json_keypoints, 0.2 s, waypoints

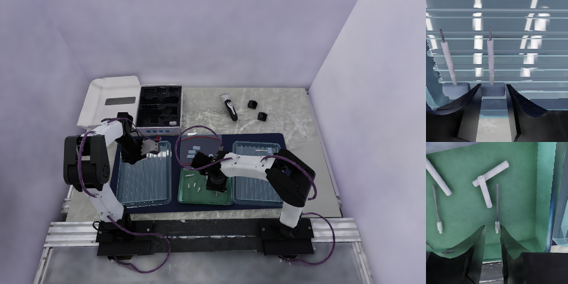R 159 -40 28, 21 -5 -98, -23 -97 0, 19. L 304 317 27, 1 -20 -98, -100 -8 1, 31. Camera -177 2 965, 52 -3 -86, -2 -100 3
{"right": {"points": [134.5, -34.0, 145.3, 163.7, -21.4, 27.9, 154.6, -59.3, 28.1]}, "left": {"points": [302.8, 340.7, 144.5, 278.6, 314.7, 27.1, 329.1, 319.0, 26.7]}}

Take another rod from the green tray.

{"right": {"points": [129.7, -40.3, 137.3, 157.5, -28.1, 19.5, 148.4, -66.6, 20.0]}, "left": {"points": [303.0, 341.0, 142.5, 294.9, 316.7, 24.8, 314.8, 318.5, 24.8]}}
